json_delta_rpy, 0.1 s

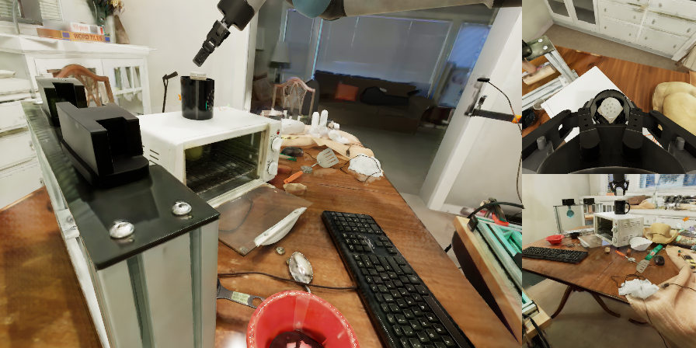R 854 -16 346, 50 30 -81, 50 -86 -1, 48. Camera 481 553 378, 28 -85 -44, -93 -36 11

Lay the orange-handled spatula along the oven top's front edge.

{"arm": {"position": {"x": 0.1, "y": 0.0, "z": -0.9}, "grip": 0.57}}
